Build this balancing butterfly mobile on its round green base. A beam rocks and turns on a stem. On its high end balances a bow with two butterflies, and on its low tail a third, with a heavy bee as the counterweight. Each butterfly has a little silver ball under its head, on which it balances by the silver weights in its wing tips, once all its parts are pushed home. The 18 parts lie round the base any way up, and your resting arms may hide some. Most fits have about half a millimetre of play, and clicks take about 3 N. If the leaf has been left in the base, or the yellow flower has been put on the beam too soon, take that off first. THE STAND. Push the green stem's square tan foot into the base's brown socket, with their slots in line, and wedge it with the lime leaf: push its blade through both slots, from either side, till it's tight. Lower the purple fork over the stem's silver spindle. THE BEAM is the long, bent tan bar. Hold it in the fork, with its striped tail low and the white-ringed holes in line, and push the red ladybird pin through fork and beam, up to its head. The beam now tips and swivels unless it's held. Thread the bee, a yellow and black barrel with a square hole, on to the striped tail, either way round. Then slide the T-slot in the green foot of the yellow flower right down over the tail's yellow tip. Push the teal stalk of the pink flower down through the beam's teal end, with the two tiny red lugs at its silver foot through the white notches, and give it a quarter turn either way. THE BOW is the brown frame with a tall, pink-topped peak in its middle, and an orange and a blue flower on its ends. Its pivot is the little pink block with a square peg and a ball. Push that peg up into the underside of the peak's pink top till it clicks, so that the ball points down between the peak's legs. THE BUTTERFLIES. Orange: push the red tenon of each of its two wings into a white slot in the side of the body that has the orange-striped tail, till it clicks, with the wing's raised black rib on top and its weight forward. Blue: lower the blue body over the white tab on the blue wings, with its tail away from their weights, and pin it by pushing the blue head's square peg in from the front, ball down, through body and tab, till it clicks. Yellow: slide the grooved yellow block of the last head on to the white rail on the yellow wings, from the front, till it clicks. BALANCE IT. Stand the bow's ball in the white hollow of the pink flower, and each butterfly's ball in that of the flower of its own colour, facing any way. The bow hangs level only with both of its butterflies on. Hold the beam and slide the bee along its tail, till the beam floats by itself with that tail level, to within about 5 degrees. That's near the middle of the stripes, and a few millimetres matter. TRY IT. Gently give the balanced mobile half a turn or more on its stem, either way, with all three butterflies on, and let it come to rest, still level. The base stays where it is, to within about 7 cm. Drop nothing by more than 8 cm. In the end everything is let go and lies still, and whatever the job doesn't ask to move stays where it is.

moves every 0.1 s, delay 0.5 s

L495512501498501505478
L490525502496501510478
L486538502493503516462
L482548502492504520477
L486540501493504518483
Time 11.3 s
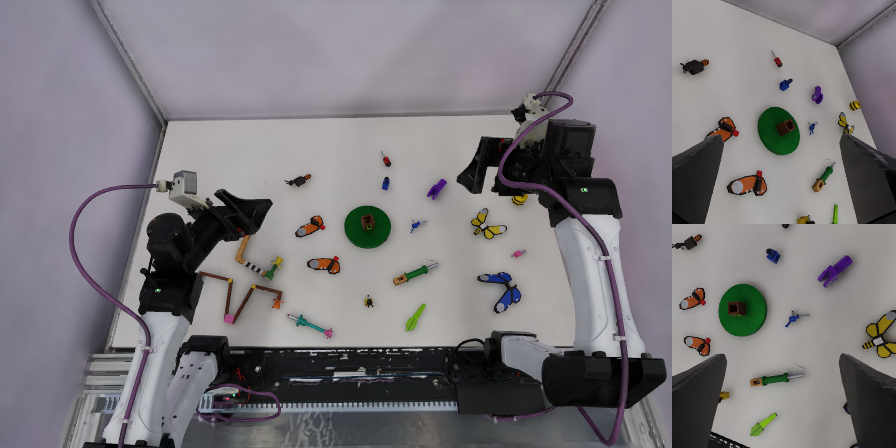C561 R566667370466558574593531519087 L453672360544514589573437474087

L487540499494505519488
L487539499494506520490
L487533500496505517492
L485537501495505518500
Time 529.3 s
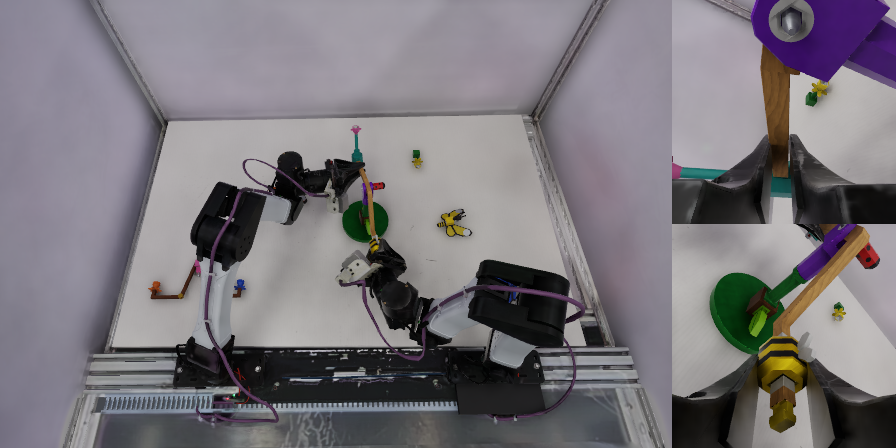C561 R516713355468510594568433530034 L513708405599501515506589454012

R500500501
hold
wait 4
R500500501499500500523
R500500501499500500523
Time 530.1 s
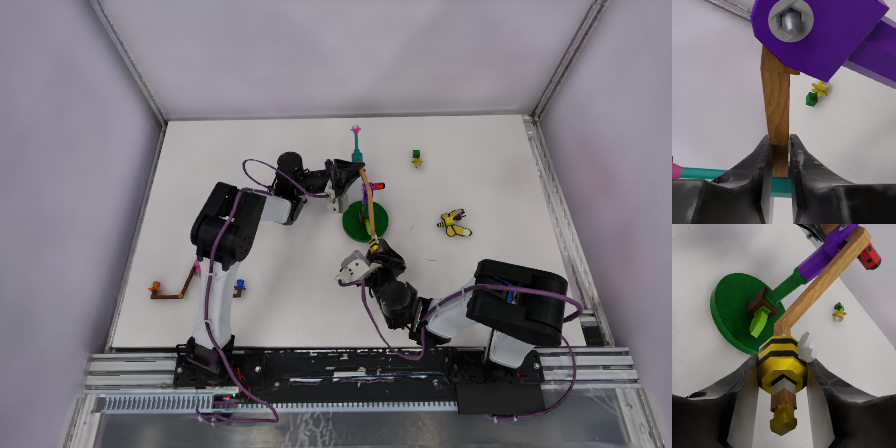C561 R515713355468510594568433530034 L513708405599501515506589454012

R500499500499500500522
R501502499
R502504498
R502504498
R502504498
R502503498
R502503498
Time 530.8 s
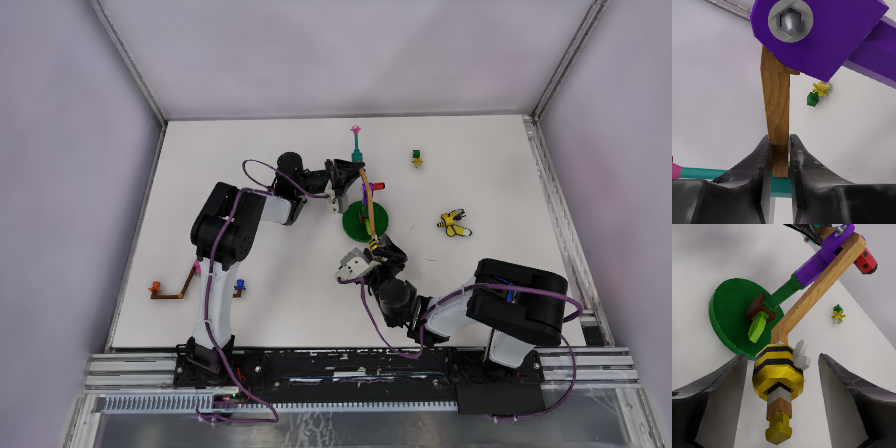C561 R515712356468509594569434530056 L513708405599501515506589455012

R502502498
R502503498
R502503499
R502502499
R502502499
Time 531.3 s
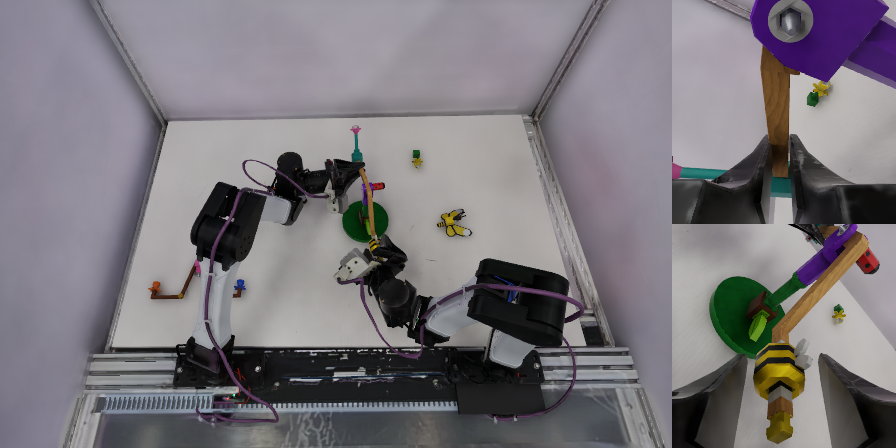C561 R515712356468510594568433530056 L513708405599501515506589455012

hold
hold
hold
hold
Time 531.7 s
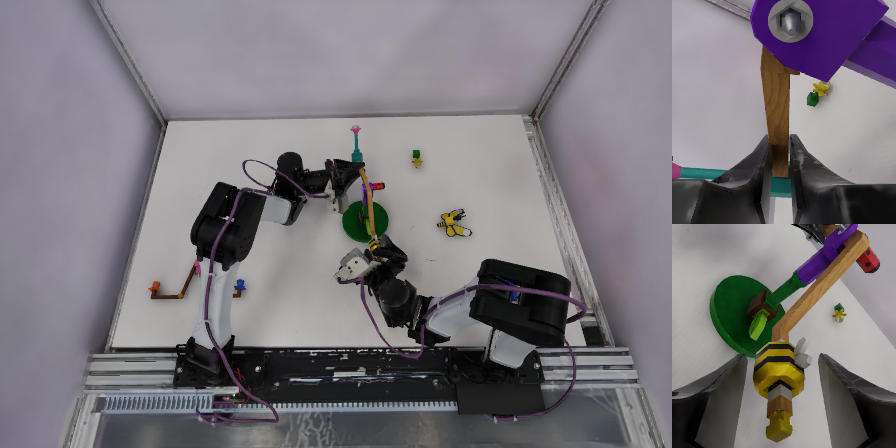C561 R515712356468511594568433531056 L513708405599501515506589455012

hold
R496492489
R492484478
R489472464
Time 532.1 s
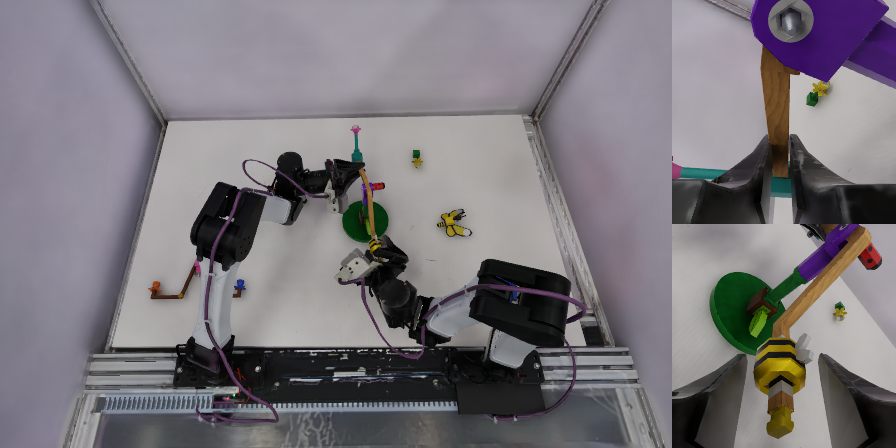C561 R516713356468511594567433531056 L513708405599501515506589455012

R487464454
R497461463498505499500
R507461474497508498500
R529465498495511497500
R543470514493512496500
R546479525492511495500
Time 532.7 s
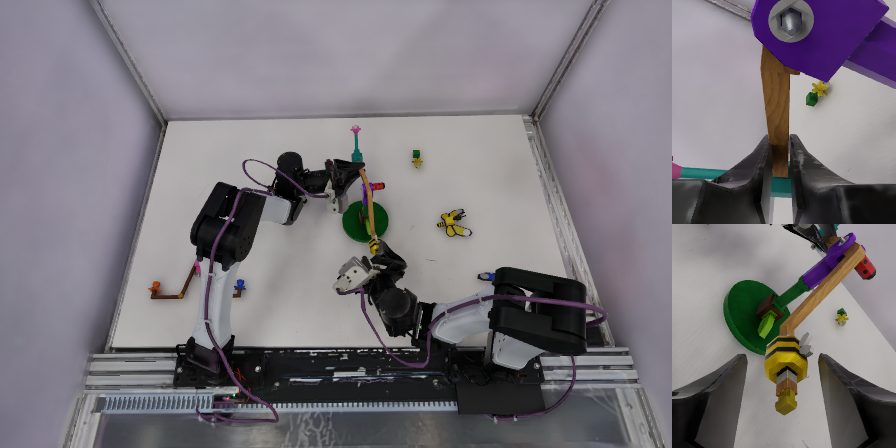C561 R511704344462510592568435535056 L513708405599501515506589454012

R544485530491510496500
R535491529490506496500
R528496529489504497500
R526496531489503499500
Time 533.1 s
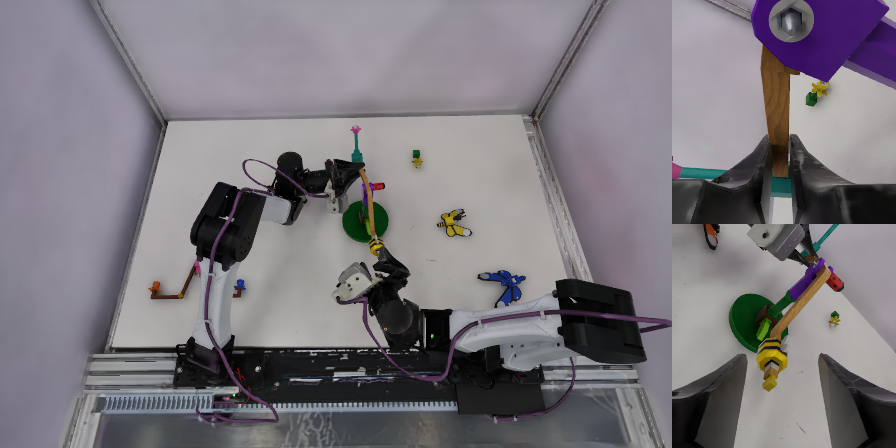C561 R515692341466511593572440534056 L513708405599501515506589454012

R524494532490503501500
R522496534490502503500
R519496535490502505500
R517496537490502506500
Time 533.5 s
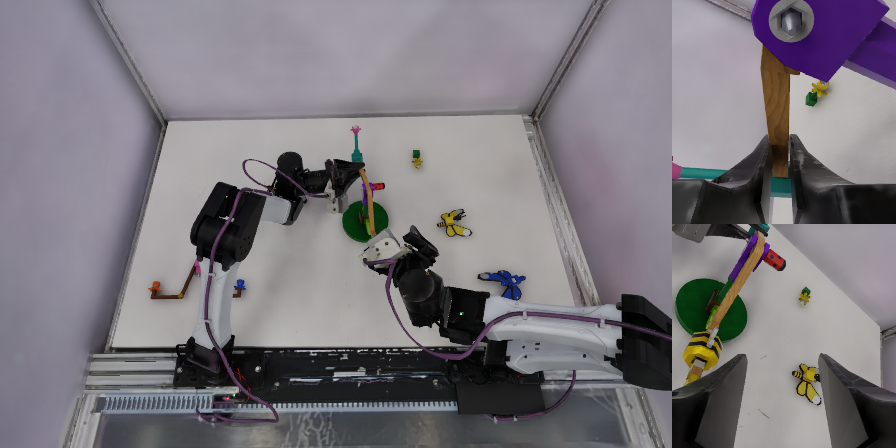C561 R531687353480519596577442528056 L513708405599501515506589454012

R513500539490502507500
R509507541489502507500
R508511542489503507500
R506513543489503508500
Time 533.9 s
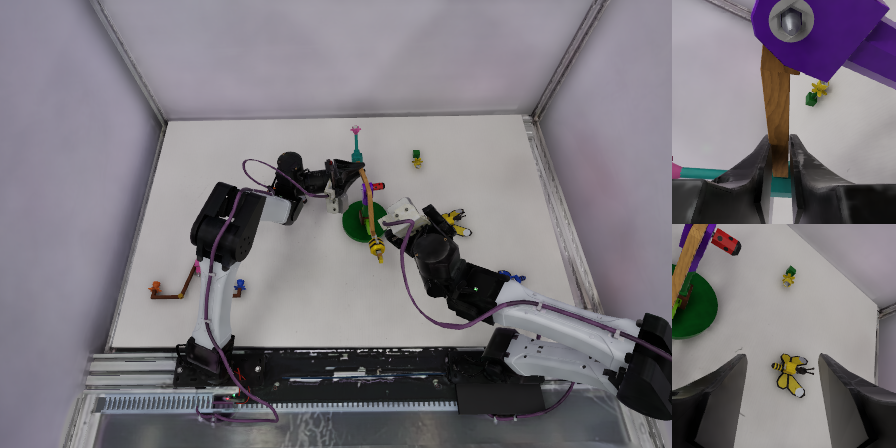C561 R540687362486526595580446527056 L513708405599501515506589454012

R505512544491504509500
R505512545492505510500
R504515545493505511500
R503516546493506511500
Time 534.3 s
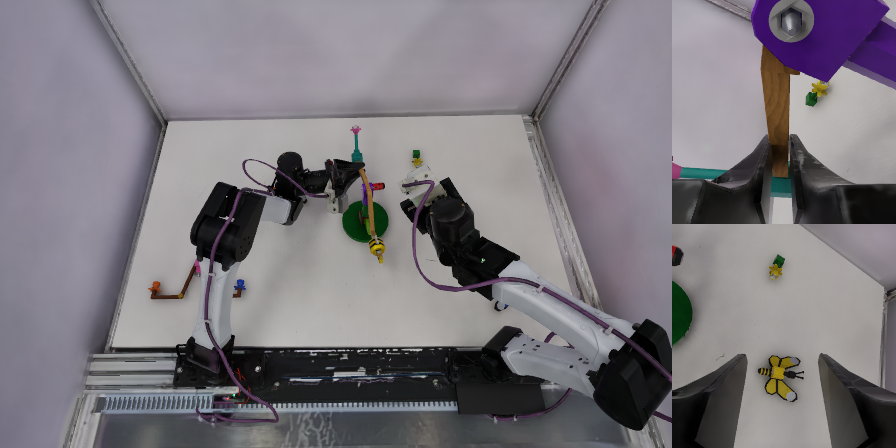C561 R548689375492536593586455525056 L513708405599501515506589454012

R502516547494506511500
R500516548495507511500
R499517548496507512500
R500519548497508512500
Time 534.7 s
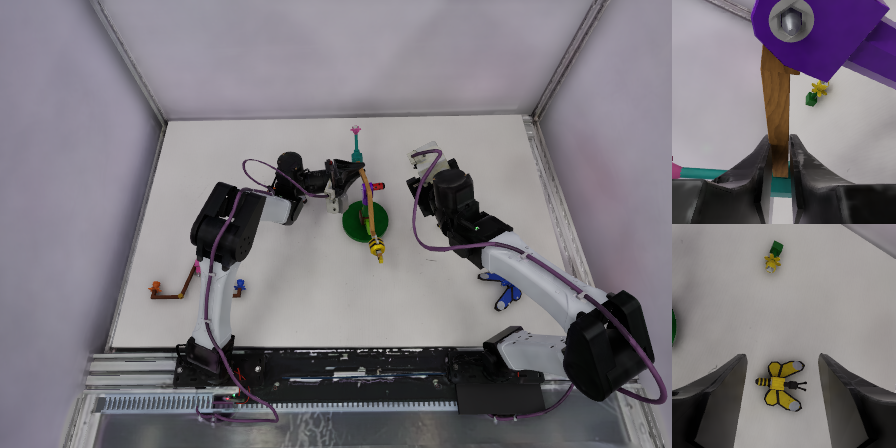C561 R552694386495545589590463523056 L513708405599501515506589454012

R499520548497508512500
R499521549498508511500
R498521549498508511500
R497522548499508511500
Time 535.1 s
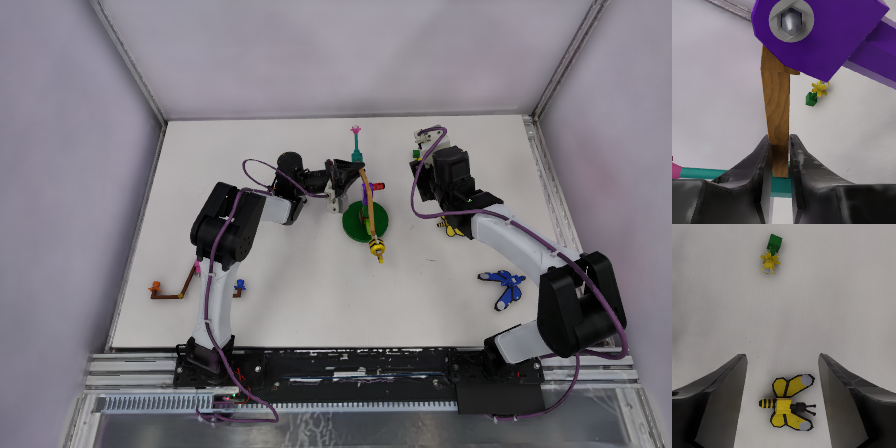C561 R554703399498553585595474518056 L513708405599501515506589454012

R497524547499508511500
R497526546498508511500
R496525544499508510500
R496523539499507509500
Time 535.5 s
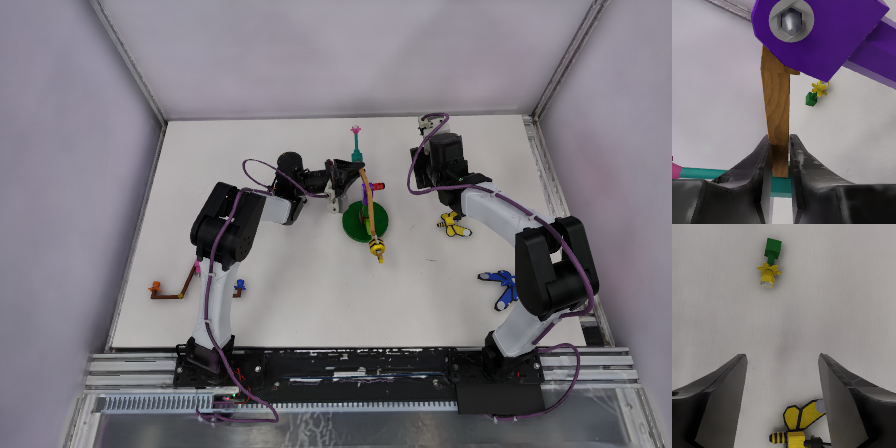C561 R554711409500558581598483512056 L513708405599501515506589454012

R496521531499506507500
R497518526499504506500
R498514521500504504500
R500513519500503503500
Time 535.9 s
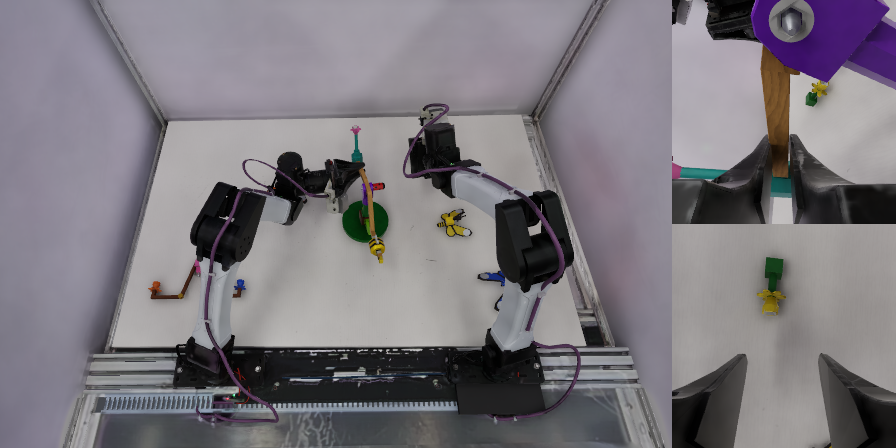C561 R553719421501561579600492505056 L513708405599501515506589454012

R501512517
R501511517
R501511516
R501510516
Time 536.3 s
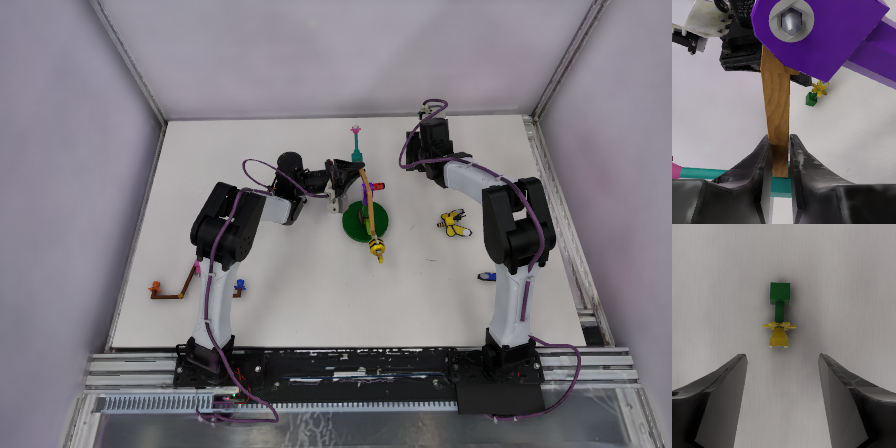C561 R552725427501563578600499500056 L513708405599501515506589454012

R501509517
R501508516
R502506514
R502504512
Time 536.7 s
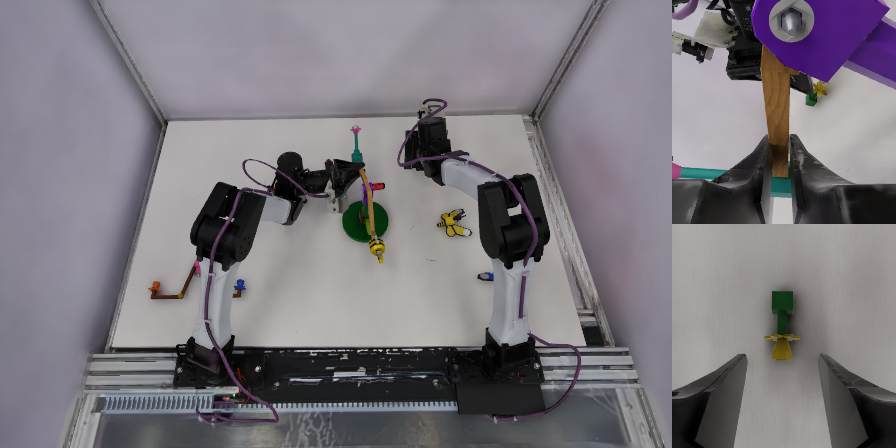C561 R552728429501563577600500499056 L513708405599501515506589454012

R502503511
R501503511
R501503509
R501502506
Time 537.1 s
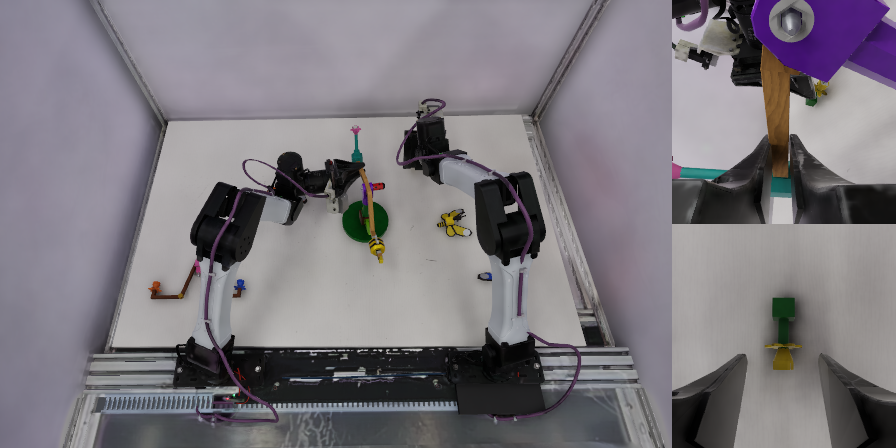C561 R551729431501564577600500499056 L513708405599501515506589454012

R500500503
R500497503
R500497502
R500498501
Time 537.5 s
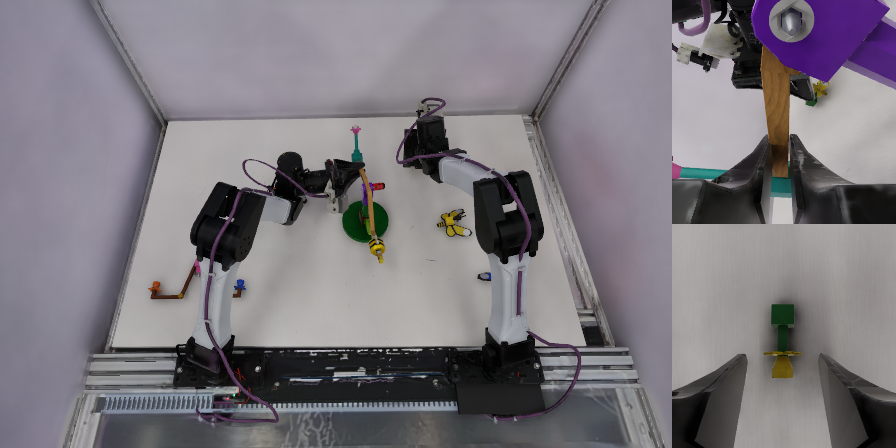C561 R552731433501563577600500498056 L513708405599501515506589454012

hold
hold
hold
R500505506499500500485
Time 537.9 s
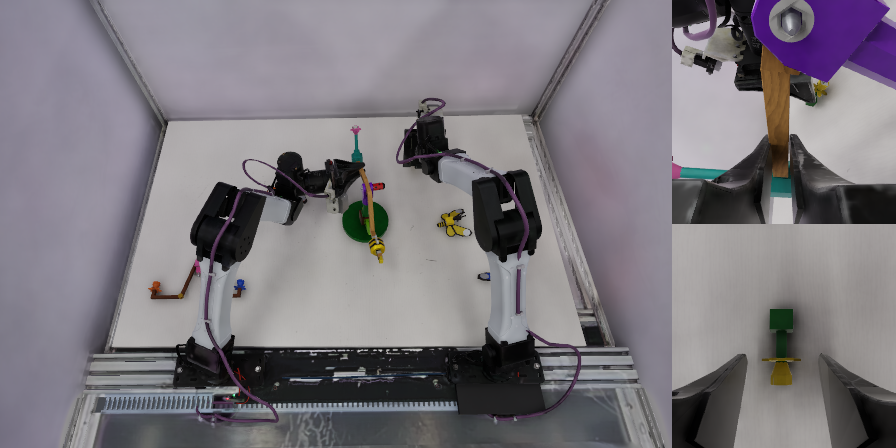C561 R552731434501563578600500498056 L513708405599501515506589454012

R500509511499500500485
R500512514499500500488
R501516509
R501516506497499499500
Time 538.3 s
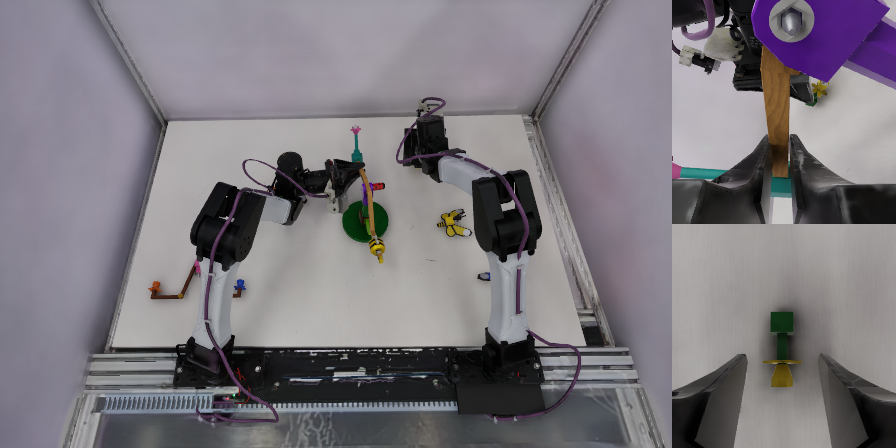C561 R552730434501562578600500498056 L513708405599501515506589454012

R501512505497499499500
R500509505
R500510504
R501512502497499499500
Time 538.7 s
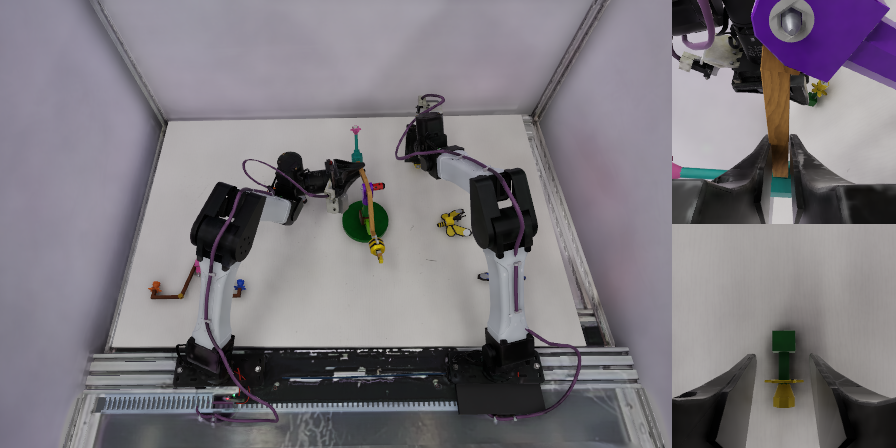C561 R552733438501562579600501498041 L513708405599501515506589454012

R501514501496499498500
R501513498496499498500
R501510497496499498500
R501507495497499499500
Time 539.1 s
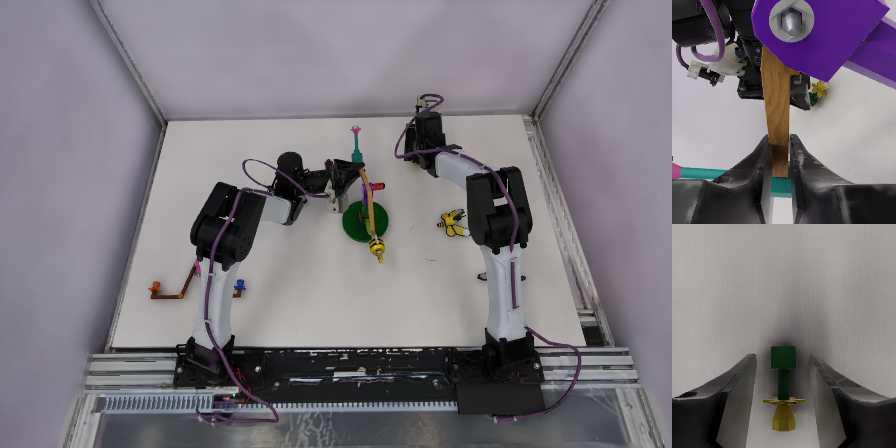C561 R551733441501561579600501498041 L513708405599501515506589454012

R501506495497499499500
R501506495497499499500
R501506495497500499500
R501506495497500499500
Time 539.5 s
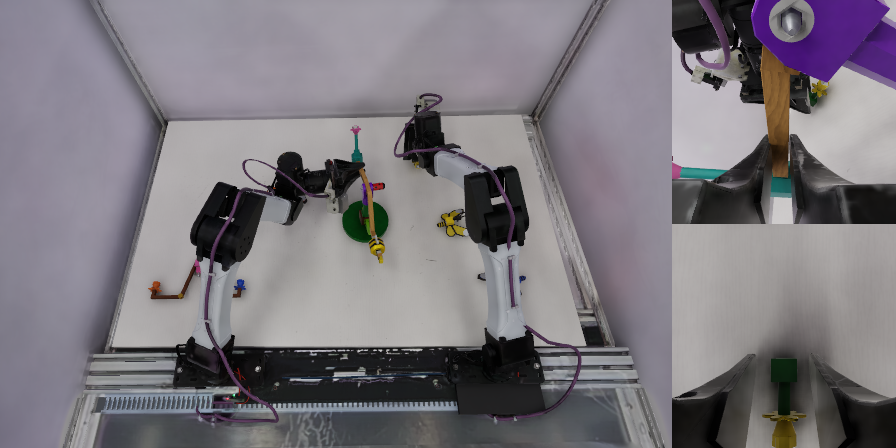C561 R551735443501561579600501498041 L513708405599501515506589454012

R501506495497500499500
R501505497
R500503498
R500502499
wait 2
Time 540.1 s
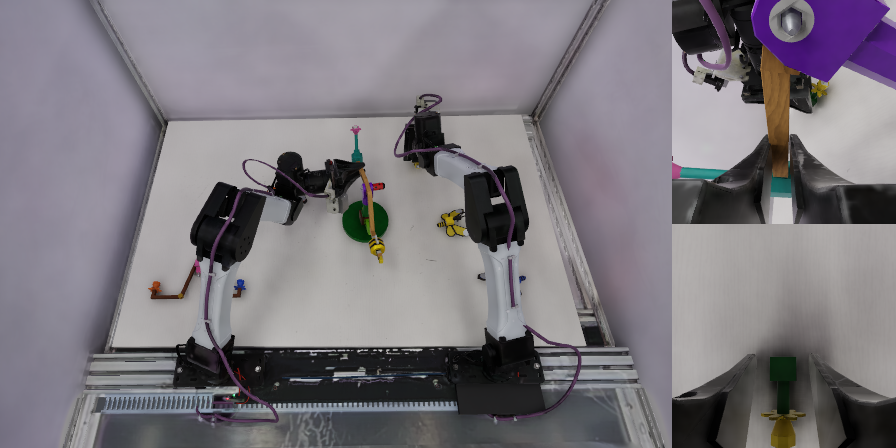C561 R552736442501562578600501498041 L513708405599501515506589454012

R500499501501500500460
R500499501501500500460
R500499501501500500471
R500499501501500500482
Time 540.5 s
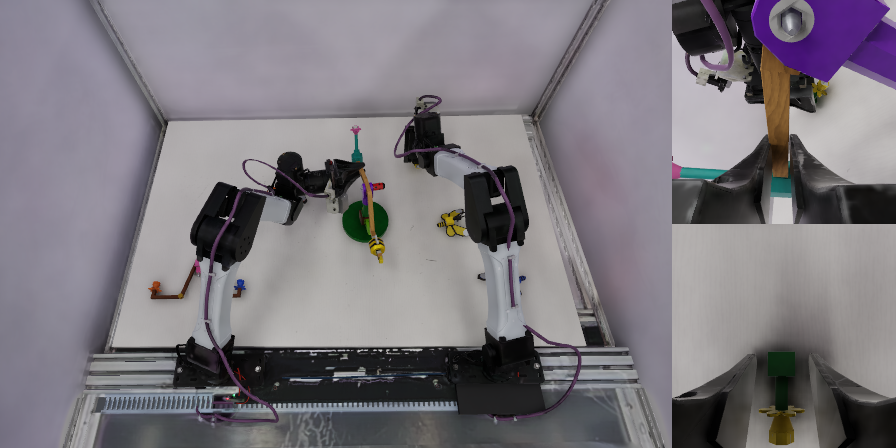C561 R552737442501564577600500498041 L513708405599501515506589454012

R500499501500500500482
R499499501500500500482
hold
hold
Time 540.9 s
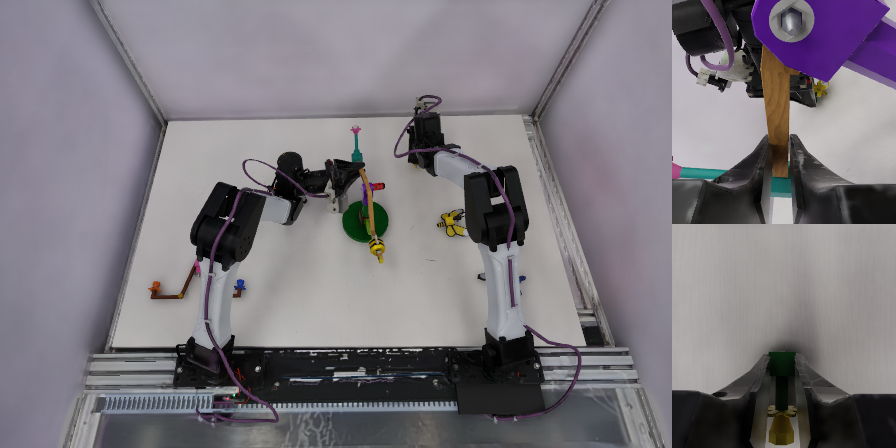C561 R552737442501564577600500498018 L513708405599501515506589454012

hold
hold
hold
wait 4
R500487499 L496499500501495500490
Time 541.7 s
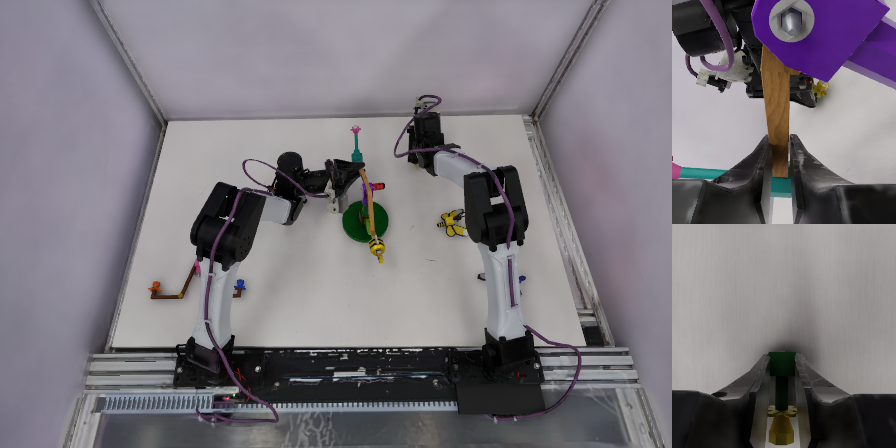C561 R552737442501563577600500498018 L513708405599501515506589454012

R501473499 L492498500502490500490
R500470491496506505490 L489498500502486500490
R499468483494511510490 L487497500503483501490
R499468475491516514490 L487497501504482501490
R501466471491519517490 L486496500505481501490
R501461471492521518490 L486496500505481501490
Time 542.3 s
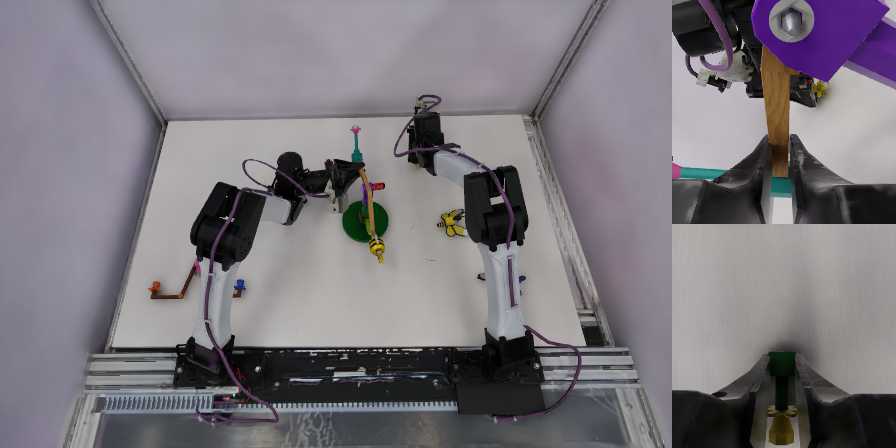C561 R552736441501565576600500498018 L512708405598501519508589455012

R500459472492522518490 L486496500506481501490
R499460471492522518490 L486496499506481502490
R499463471491522518490 L485495499506481502490
R500466468491523519490 L485495498505481502490
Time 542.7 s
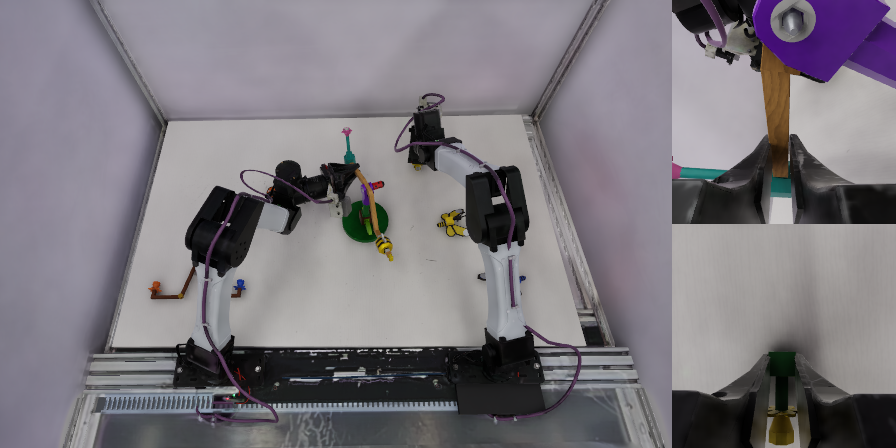C561 R552736435504574567599508486018 L508708405594502535514589457012

R501467468490523519490 L485495498505481502490
R501467468490523519490 L485495497506481503490
R501467467490523519490 L485495497506481503490
R500468467490522519490 L485495496506480503490
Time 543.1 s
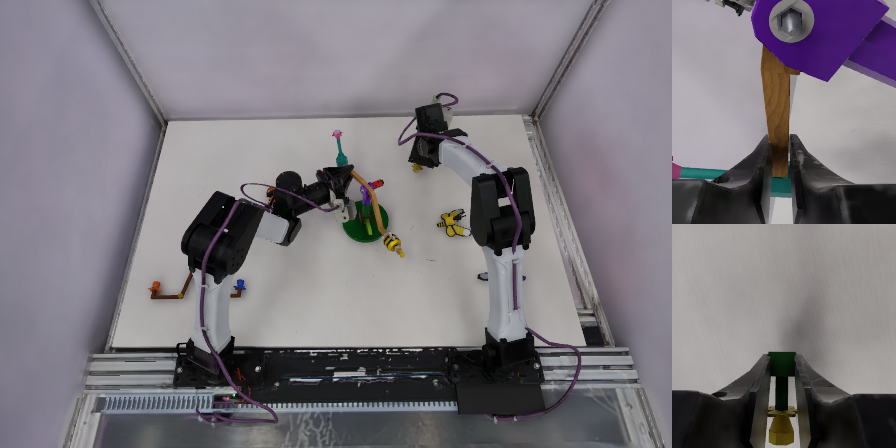C561 R551731428505581558592518466018 L505707403587502550520590462012

R499468467490522519490 L485495495506480503490
R499469466489522519490 L485495494505480504490
R499472464488522518490 L485495494505480504490
R499474462487522518490 L485495493505480504490
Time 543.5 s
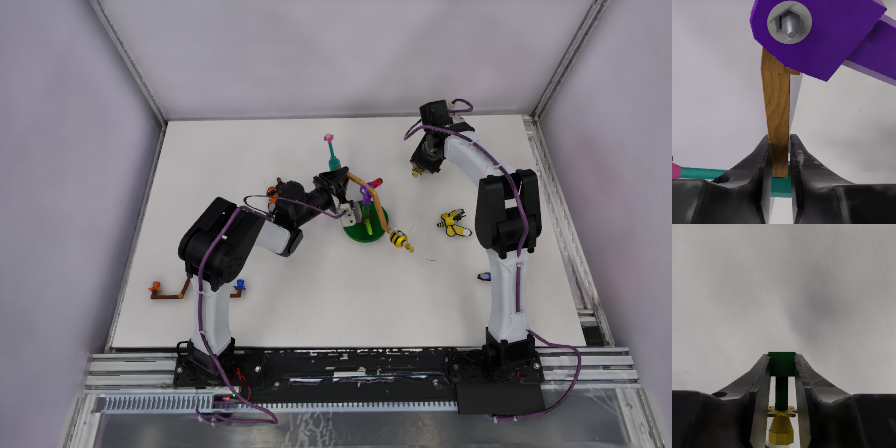C561 R551728420503588548582525448018 L502707402578502562524591467012

R499476460487522518490 L485495493505480504490
R499477458486522518490 L486495492505480505490
R499480457485522518490 L486495491504480505490
R498480458485522518490 L486495490504480505490
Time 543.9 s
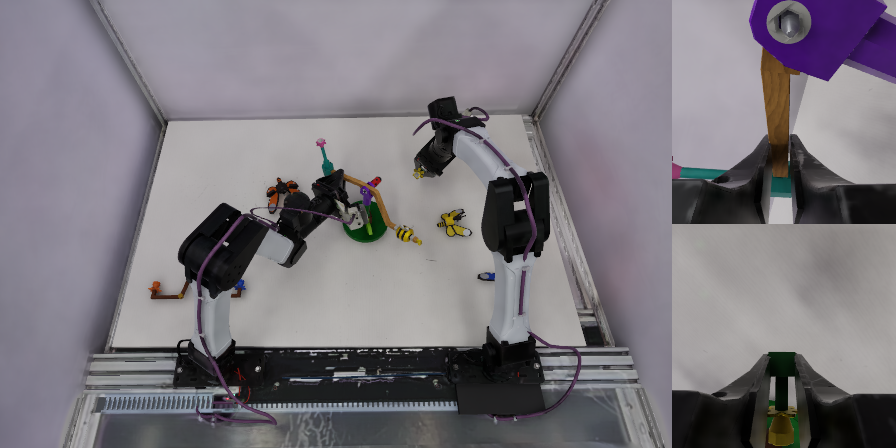C561 R551723413497593538564531429018 L499706400565502576527593474012

R498482457485522519490 L486495490503480505490
R497482456484522519490 L487495490503480505490
R497481457485522519490 L487495489503480506490
R496480459485522519490 L488495489503480506490
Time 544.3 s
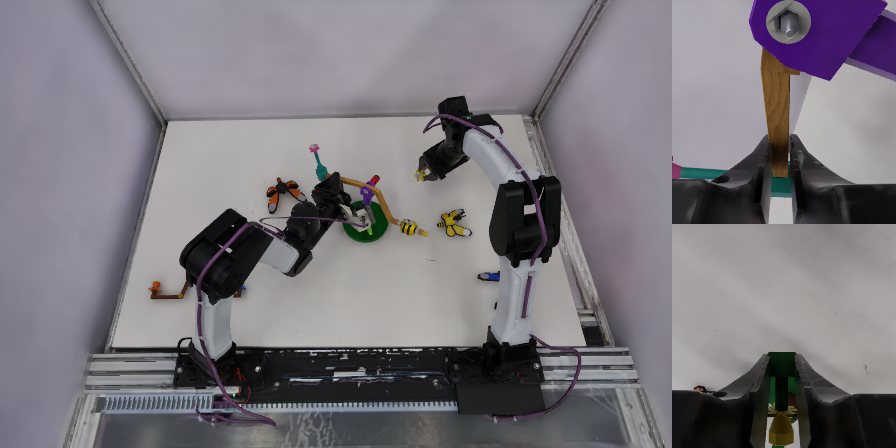C561 R551719406491595530547531417018 L497705398552502585529594480012

R496481458484521519490 L488495489502480506490
R495481458484521519490 L490495490502481506490
R495481458484521519490 L491495491502482506490
R495485458484521519490 L493496495501487505490
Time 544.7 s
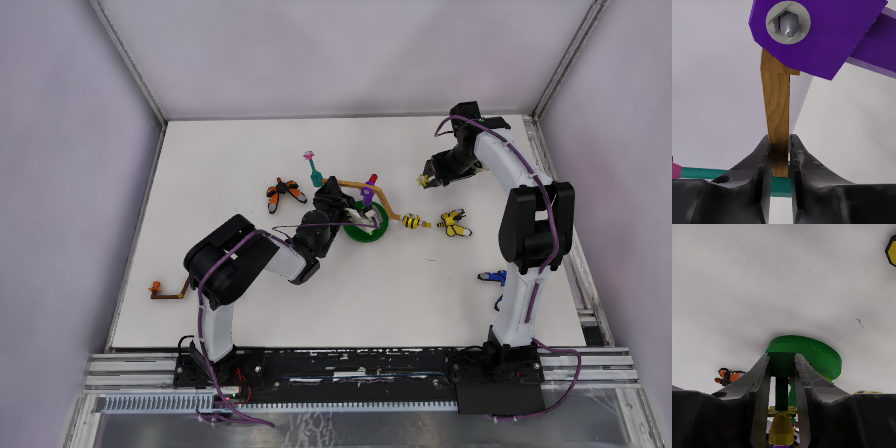C561 R552716398481596521525525406018 L494705395536502593530594486012

R495487461485520518490 L494497499501491504490
R495489468488516515490 L496497502501495503490
R496496476491511510490 L497498502502497502490
R496500483494506507490 L499498502502498502490
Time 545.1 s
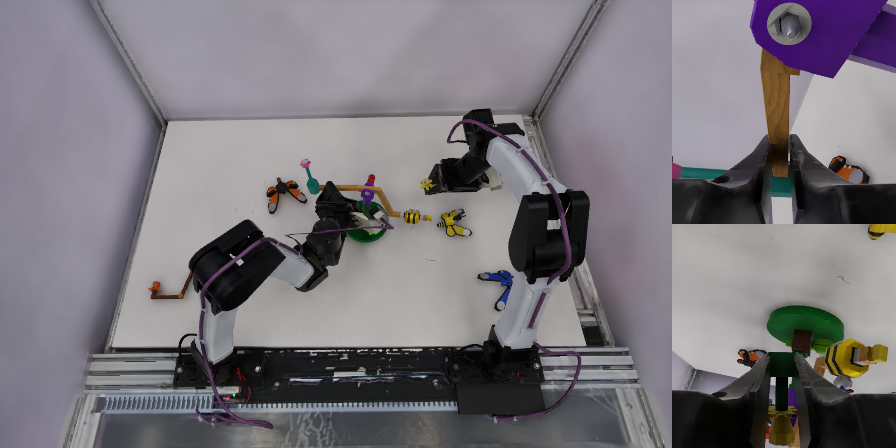C561 R552712390470594514504516401018 L493704391521502598528596492012

R497503486495504505490 L499498502502498502490
R498504488497503504490 L499498502
R499506489497502504490 L500499501
R499507489497502504490 L500499501
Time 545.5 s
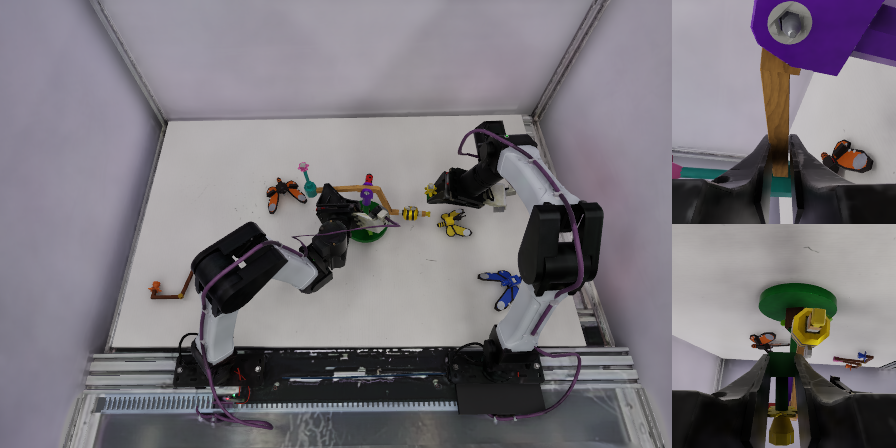C561 R551711383460591510487505401018 L491704390515502599526596493012

R499506489497502503490
R499504489497502503490
R498503489497501503490
R498502488497501503490
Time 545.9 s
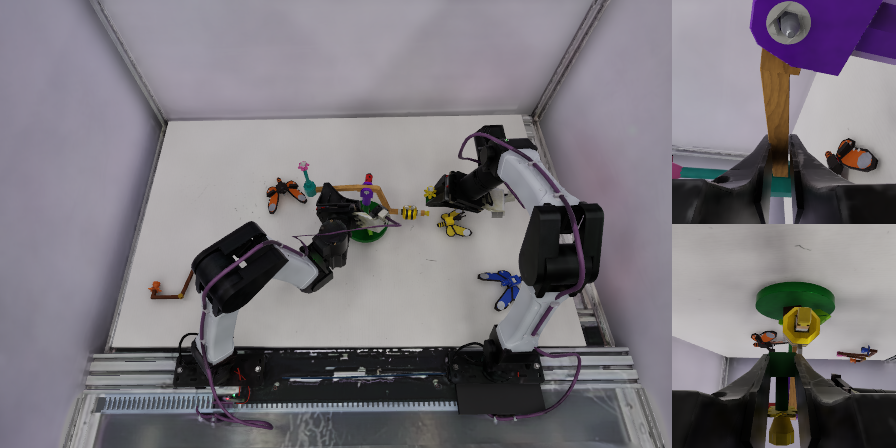C561 R551713382460591510486504401018 L491703390514502599525597495012

R498501488497501503490
R498501487496501503490
R498501487496501503490
R499500489497501503490
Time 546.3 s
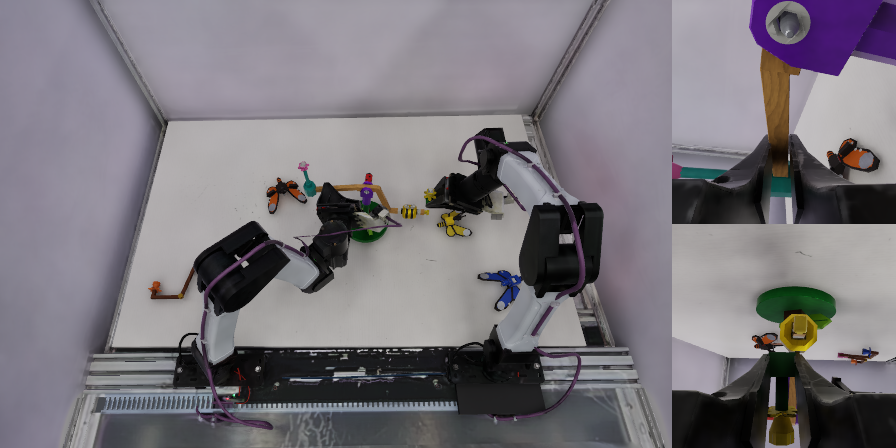C561 R551714382459591511485505401018 L491703390514501599525597496012

R499497492498501502490
R500494496
R499494498
R500497498
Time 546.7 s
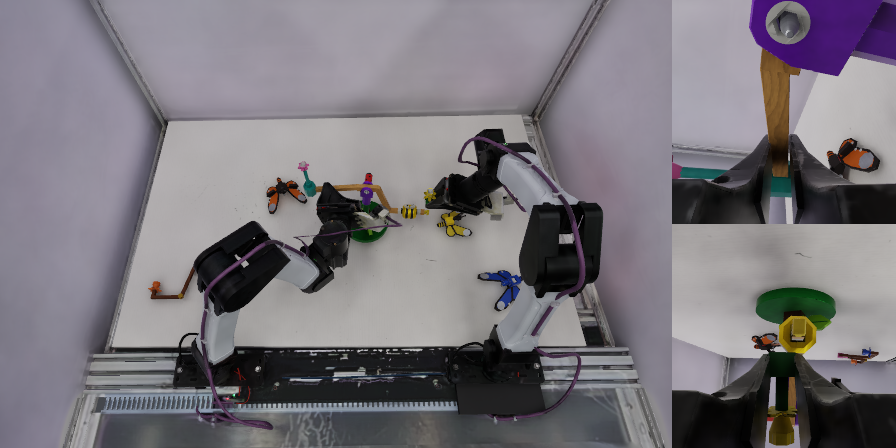C561 R551715381458590509485503401018 L491703390514501599525597496012

hold
hold
hold
hold
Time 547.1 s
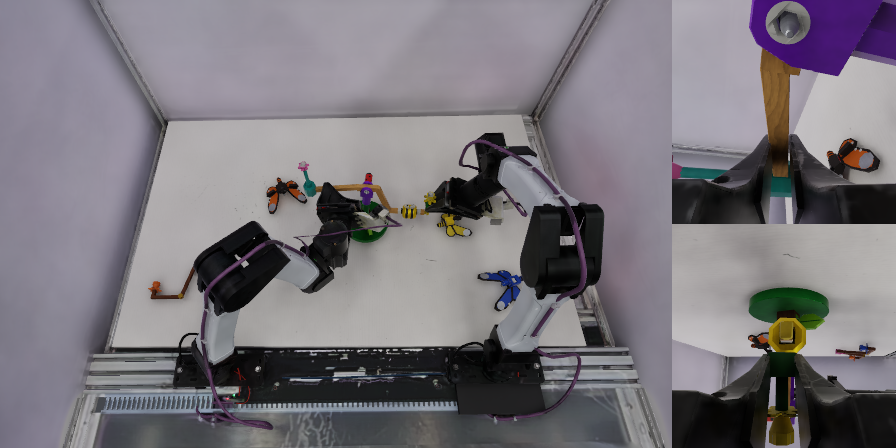C561 R551714380457590509484502401018 L491703390514501599525597496012

hold
R500504501
R501507501
R501510501
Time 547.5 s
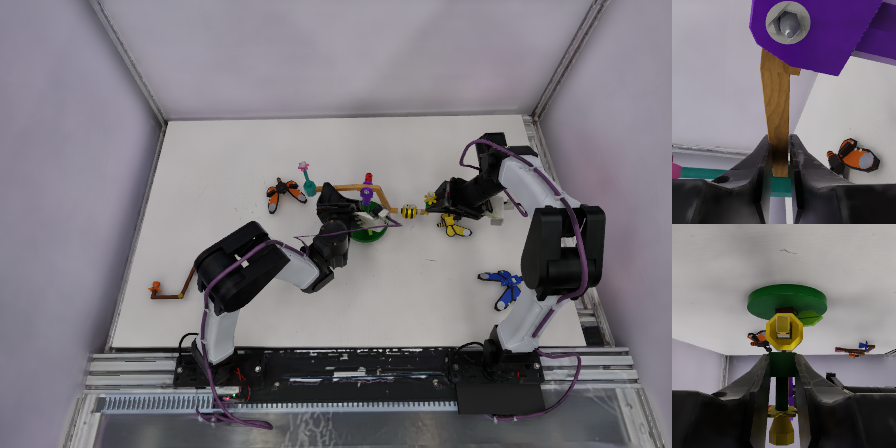C561 R551714379457590508484501401018 L491703390514501599525597496012

R501513500
R501512501
R501509503
R501506504
R501505504
R501506504
R501506503
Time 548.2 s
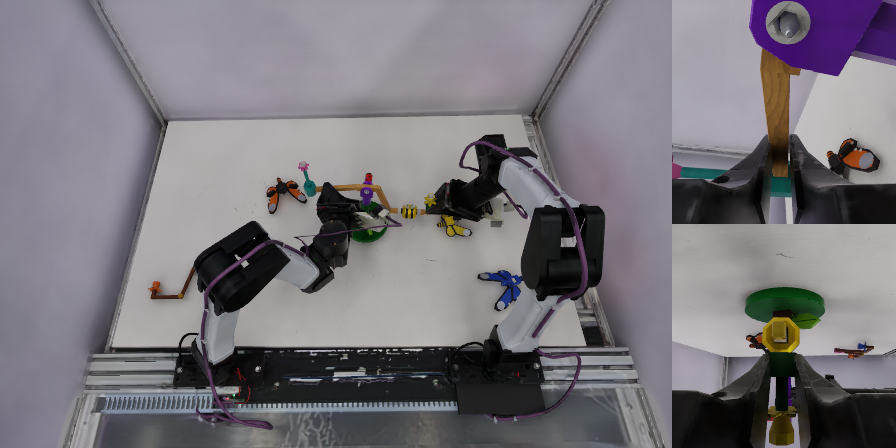C561 R551716378457590507484500401018 L491703390514501599525597496012

R501506503
R501506501
R500505500
R500505500
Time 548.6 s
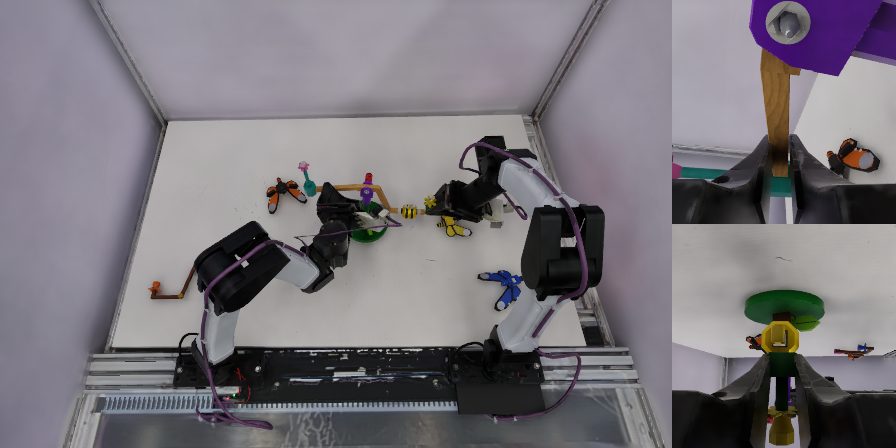C561 R551716379457590508484501401018 L491703390514501599525597496012

R500504499
R500503499
R500502499
hold
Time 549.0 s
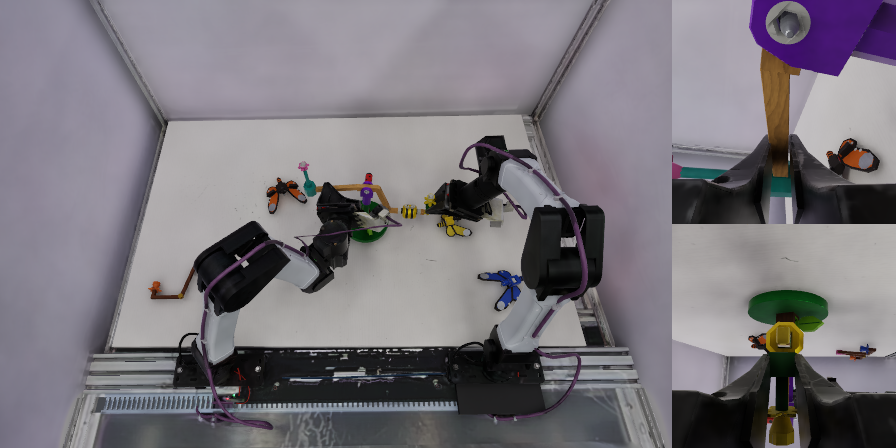C561 R551716379457590509484503401018 L491703390514501599525597495012

hold
hold
R500502499
R500503499
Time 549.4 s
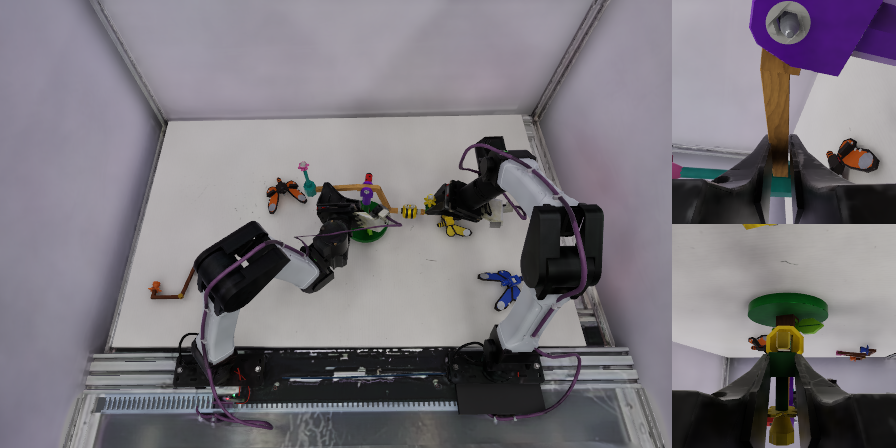C561 R551717379457590509484502401018 L491703390514501599525597495012

R501504499
R500504499
R501504500
R501504501
R501504500
R501503500
R501502500
hold
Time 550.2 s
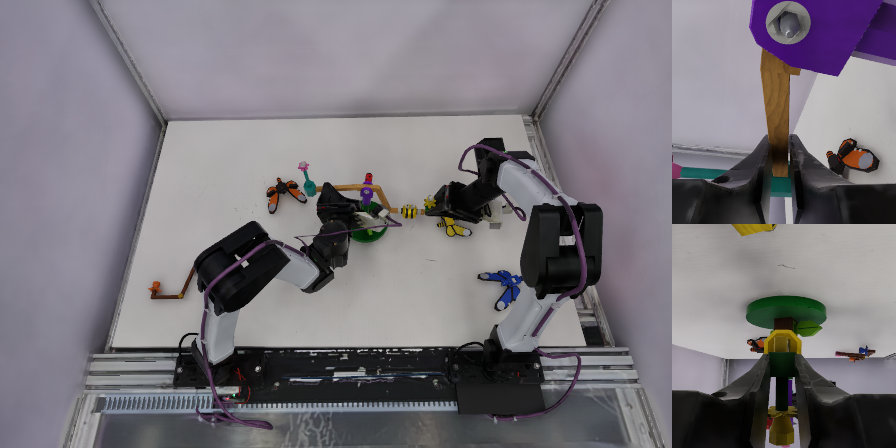C561 R551718379457590508484501401019 L491703390514501599525597495012

hold
R501503500
R501505500
R501506500
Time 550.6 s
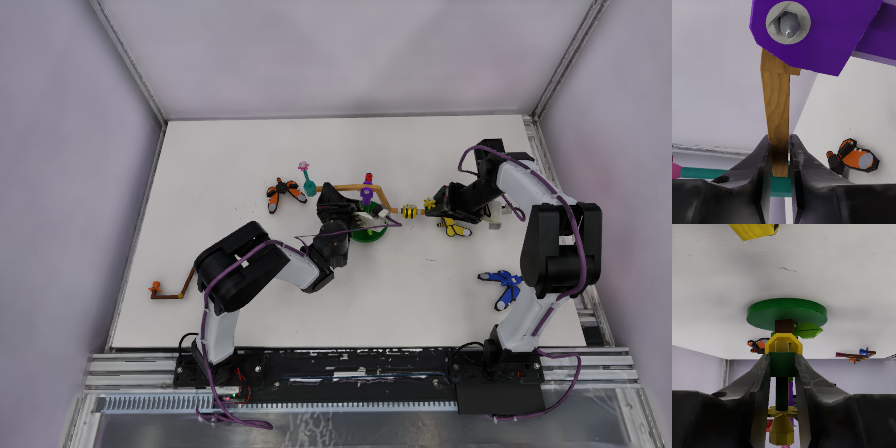C561 R551719379457590508484501401019 L491703390514501599525597495012

R501506500
R501506500
R501505500
R501504500
R501503500
R501503500
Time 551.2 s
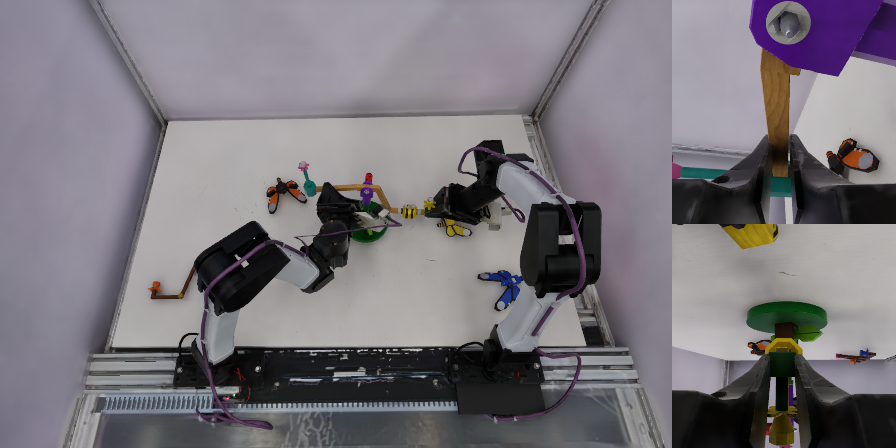C561 R551720379457590508484501401019 L491703390514501599525597495012

R501503500
R501503500
R501503499
R501503499
